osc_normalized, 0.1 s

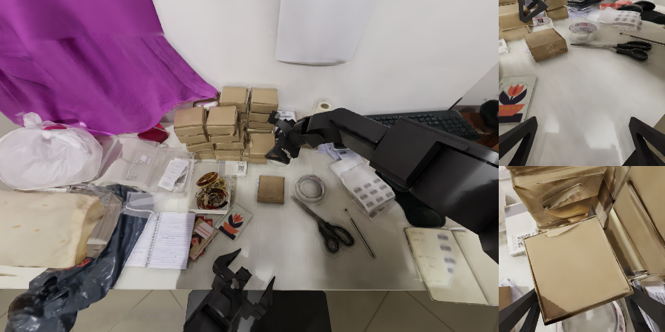R 637 -47 54, 23 64 -74, 94 -34 0, 84. L 287 16 43, 71 -56 -43, -62 -79 -1, 98. Base. Camera 219 22 624, 52 1 -86, 0 -100 -1

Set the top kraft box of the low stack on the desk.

[-0.008, 0.011, 0.028, -0.001, -0.014, 0.022, -0.59, 0.000, 0.000, 0.000, 0.000, 0.000, 0.000, -1.00, 0.000, 0.000, 0.000]
